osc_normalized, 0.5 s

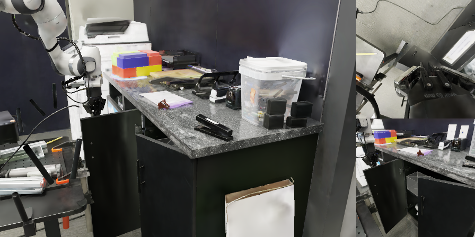R 467 389 45, -2 -2 -100, 79 61 -3, 18. Camera 310 -1146 579, 34 88 -34, 93 -36 0

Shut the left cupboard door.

[0.117, -0.383, -0.013, 0.035, -0.015, 0.229, 0.57]
